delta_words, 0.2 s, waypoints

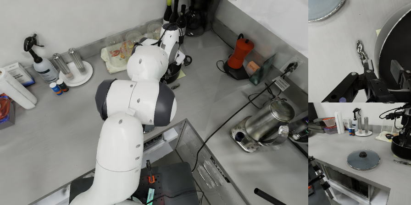R 66 844 674, 0 100 1, -18 -1 98, 35. Camera 971, -1 87 50, 100 1 0

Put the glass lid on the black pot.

R left 22 up 38 near 36 tipaway 1 ccw 8 tipright 2 open 38
